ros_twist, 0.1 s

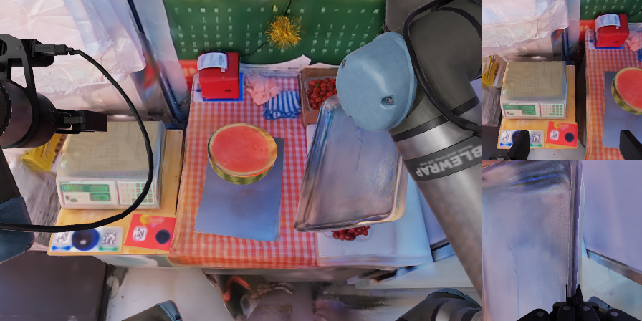R 400 -298 453, -9 -33 -94, -26 -90 34, 2. L 375 274 488, 47 0 -88, 0 -100 0, 88. Camera 73 -2 977, 43 0 -90, -1 -100 0

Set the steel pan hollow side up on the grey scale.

right_twist: {linear: {x: -0.005, y: 0.017, z: 0.008}, angular: {x: 0.06, y: 0.03, z: -0.03}}
right_gripper: {position: 0.000}
left_twist: {linear: {x: 0.001, y: -0.003, z: 0.008}, angular: {x: 0.00, y: 0.00, z: 0.00}}
left_gripper: {position: 0.088}
